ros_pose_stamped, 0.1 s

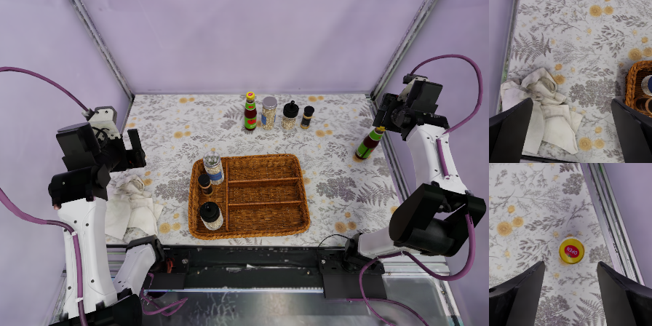R 398 -439 226, 74 -25 -63, -31 -95 0, 57. L 246 357 277, 81 10 -58, 12 -99 -1, 85. Camera -121 12 855, 50 2 -86, 1 -100 -2
right_pose: {position: {x: 0.3980, y: -0.4391, z: 0.2256}, orientation: {x: 0.891, y: -0.143, z: 0.426, w: 0.070}}
right_gripper: {position: 0.0570}
left_pose: {position: {x: 0.2463, y: 0.3571, z: 0.2768}, orientation: {x: -0.888, y: -0.052, z: -0.456, w: 0.030}}
left_gripper: {position: 0.0848}

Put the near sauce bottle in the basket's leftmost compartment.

right_pose: {position: {x: 0.4169, y: -0.4453, z: 0.1931}, orientation: {x: 0.893, y: -0.142, z: 0.422, w: 0.069}}
right_gripper: {position: 0.0585}
left_pose: {position: {x: 0.2462, y: 0.3571, z: 0.2766}, orientation: {x: -0.888, y: -0.052, z: -0.456, w: 0.029}}
left_gripper: {position: 0.0850}
